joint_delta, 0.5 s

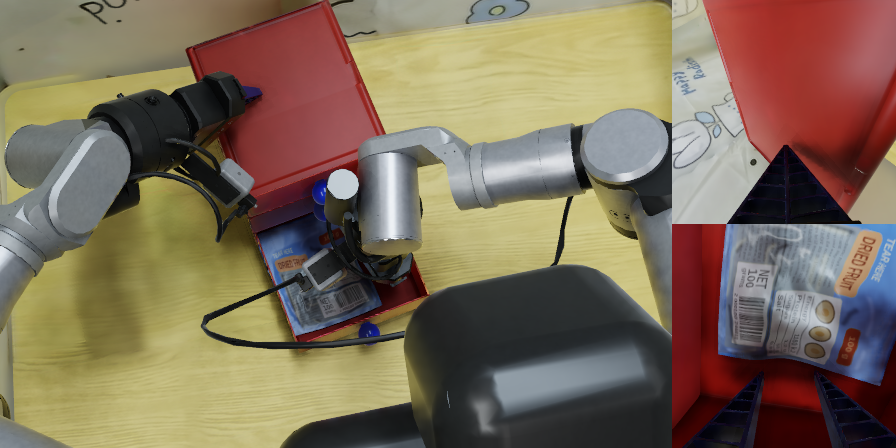R joints -82 -25 92 -82 -77 62 -121, 329 2 18, -4 10 -99, 93 37 0, 51. L joints -60 69 -57 -92 -65 -35 58, 503 110 233, 34 -70 -63, -9 65 -76, 0. Camera 48 109 1266, 26 -6 -96, -21 -98 0

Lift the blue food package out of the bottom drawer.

R523423519323693433687501 L502499491503497493498500
